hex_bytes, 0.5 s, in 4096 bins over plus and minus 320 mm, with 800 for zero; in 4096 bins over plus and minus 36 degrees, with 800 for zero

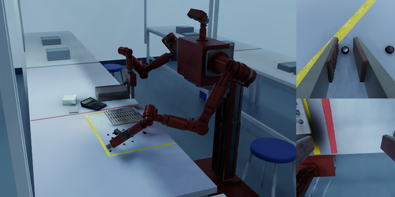R -122 768 2186, 2 100 3, -32 -3 95, 94. L -198 823 1535, -65 64 40, 53 1 85, 19. Camera 839, 0 34 94, 100 0 0

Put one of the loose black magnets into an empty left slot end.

80080080080080080000083A8007D17FF809803FDC
